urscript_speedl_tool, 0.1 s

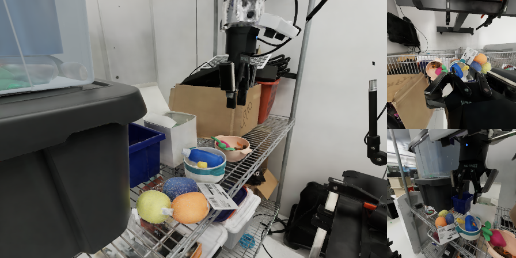R 104 120 471, -2 100 -8, -62 -8 -78, 52. Camera 348, -1 37 93, 100 2 0

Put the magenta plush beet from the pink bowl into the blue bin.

speedl(in_tool([-0.094, -0.090, 0.078, -0.11, -0.06, -0.01]), a=5)
rq_move(107)
